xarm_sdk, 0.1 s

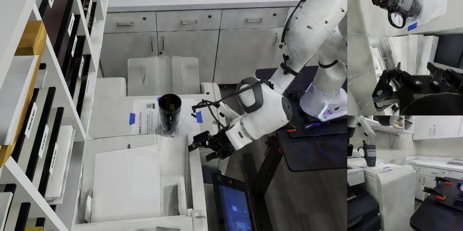R 596 298 102, 71 -6 -70, -70 5 -71, 88. Camera 746 868 1055, -7 -62 -78, -99 11 0
arm.set_servo_cartesian([596.2, 297.9, 102.2, -134.8, -0.1, -94.4])
arm.set_gripper_position(850)

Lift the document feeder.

arm.set_servo_cartesian([597.0, 297.6, 99.7, -135.0, -0.3, -94.5])
